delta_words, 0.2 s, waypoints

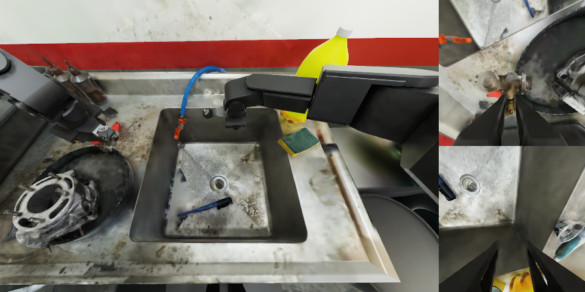R 61 451 366, 10 97 22, -4 -22 97, 45. L -342 365 242, -2 100 9, -40 8 -91, 16. Base. Camera 768, 0 86 50, 100 0 0

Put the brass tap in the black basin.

R right 28 up 29 away 52 tipaway 4 cw 2 tipright 3 open 1 L left 17 down 27 near 33 tipnear 2 cw 2 tipleft 5 close 16 B500500501
